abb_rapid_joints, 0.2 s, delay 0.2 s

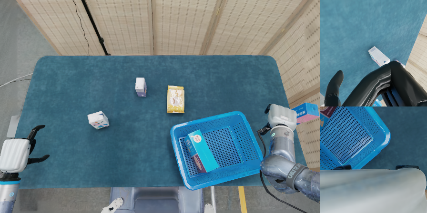R joints 72 -44 -8 -117 20 61 -39, 420 -419 196, 9 13 -99, 90 -44 2, 86, tips -11 78 133, -20 151 140, -24 80 87, -36 83 68, -53 81 63. L joints -4 -66 -2 -90 88 90 0, 334 419 191, 52 -39 -76, 83 1 56, 105, tips 6 63 139, 16 158 140, 23 76 89, 35 81 71, 51 82 61. Camera 220 -12 840, 38 0 -93, 2 -100 1
T_ROB_R: MoveAbsJ [71.8,-44.4,-7.9,-117.0,19.7,61.0,-39.3], vmax, fine, tool0;
T_ROB_R: g_MoveTo 86.3;
T_ROB_R: Set_thumb [-11.1,78.4,133.1];
T_ROB_R: Set_index [-19.8,150.6,140.2];
T_ROB_R: Set_middle [-23.8,79.9,86.6];
T_ROB_R: Set_ring [-35.5,82.6,68.0];
T_ROB_R: Set_little [-52.9,81.3,63.2];
T_ROB_L: MoveAbsJ [-4.2,-66.1,-2.5,-89.9,87.8,89.9,0.1], vmax, fine, tool0;
T_ROB_L: g_MoveTo 105.0;
T_ROB_L: Set_thumb [5.5,62.8,139.5];
T_ROB_L: Set_index [16.4,158.5,139.9];
T_ROB_L: Set_middle [23.0,75.5,88.7];
T_ROB_L: Set_ring [34.8,81.3,71.1];
T_ROB_L: Set_little [50.7,81.7,61.0];

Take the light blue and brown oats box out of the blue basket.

T_ROB_R: MoveAbsJ [82.3,-52.3,-3.2,-119.3,40.3,73.1,-39.9], vmax, fine, tool0;
T_ROB_R: g_MoveTo 97.6;
T_ROB_R: Set_thumb [-11.4,76.2,134.4];
T_ROB_R: Set_index [-19.5,152.9,139.7];
